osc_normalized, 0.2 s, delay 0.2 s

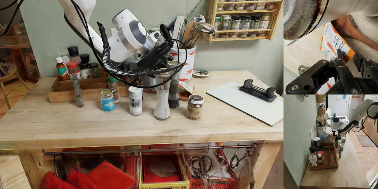R 773 -37 85, 50 -32 -80, -64 48 -60, 26. Camera 183 -575 460, 54 68 -50, 77 -63 -3

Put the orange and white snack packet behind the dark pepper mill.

[0.002, 0.001, 0.002, 0.000, 0.000, 0.000, 0.17]
